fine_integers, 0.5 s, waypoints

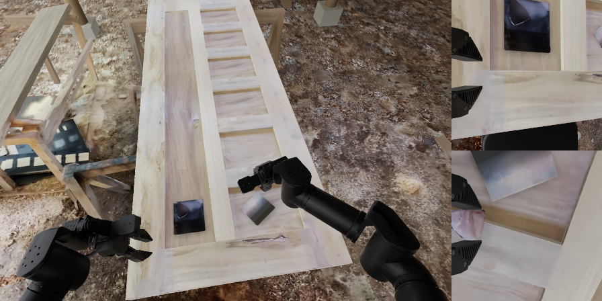R 640 -129 31, 28 0 -96, 92 29 27, 45. L 419 308 109, 1 -38 -93, -100 1 -1, 36. Camera 217 75 943, 54 -7 -84, -14 -99 0
63966,-12890,3099,17347,23308,2488,4482,41898,30815,10936,20050,-20207,4070,3555

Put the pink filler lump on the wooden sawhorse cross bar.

66446,-12878,2721,17619,23008,2576,3827,41903,30836,10944,20044,-20204,4075,3634
